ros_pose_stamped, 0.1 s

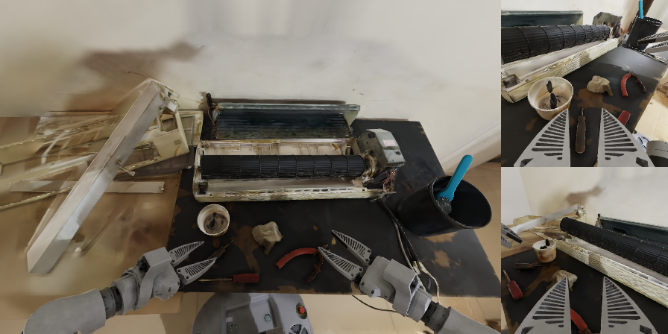R 365 -272 155, 78 46 -43, 51 -86 0, 58. L 424 97 127, 28 -71 -64, -86 -49 17, 54. Base. Camera 325 6 798, 47 -14 -87, -23 -97 4
right_pose: {position: {x: 0.3654, y: -0.2719, z: 0.1549}, orientation: {x: -0.815, y: -0.221, z: -0.517, w: 0.140}}
right_gripper: {position: 0.0584}
left_pose: {position: {x: 0.4237, y: 0.0967, z: 0.1268}, orientation: {x: 0.800, y: -0.425, z: 0.322, w: 0.275}}
left_gripper: {position: 0.0537}
base: {forward: 0.0000, left: 0.0000, turn_left: 0.000}

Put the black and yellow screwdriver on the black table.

finished: true
